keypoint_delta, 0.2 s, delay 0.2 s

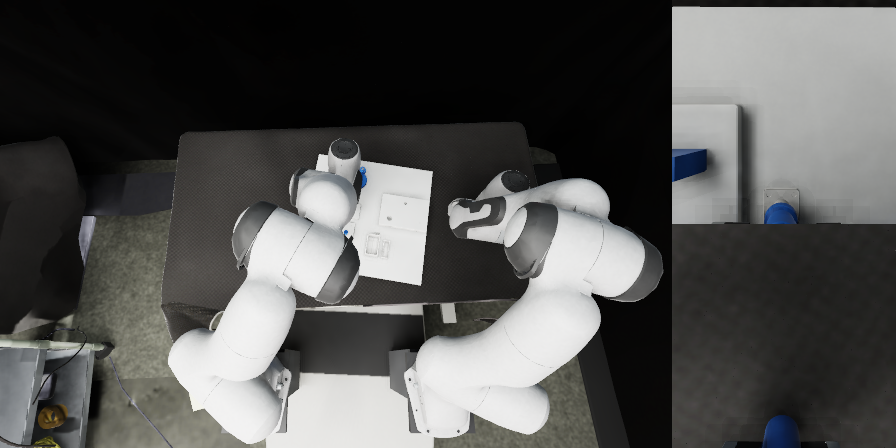R 434 1146 403, 0 100 0, 99 0 -17, 15. L 19 1139 493, 0 100 0, 18 0 98, 27. Camera 1173, 0 95 32, 100 0 0

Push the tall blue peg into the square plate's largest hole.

R474454496515501498484501503 L484455494498501496500500505
